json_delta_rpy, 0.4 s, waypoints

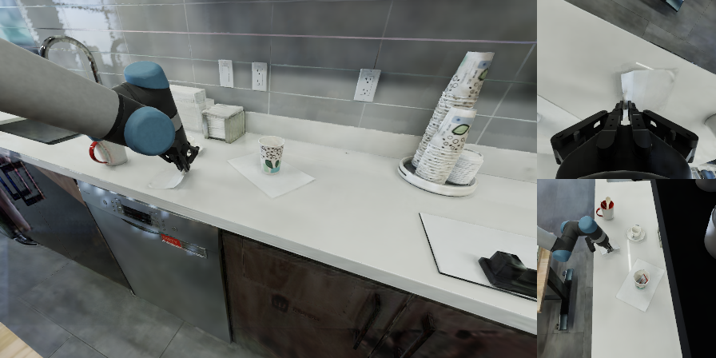R 612 13 50, 31 12 -94, -37 93 0, 9. Camera 155 -443 385, 79 30 -53, 37 -93 3

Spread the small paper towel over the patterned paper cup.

{"arm": {"position": {"x": 0.1, "y": -0.1, "z": 7.0}, "rotation": {"roll": 0.0, "pitch": -0.5, "yaw": -0.4}, "grip": 0.00}}
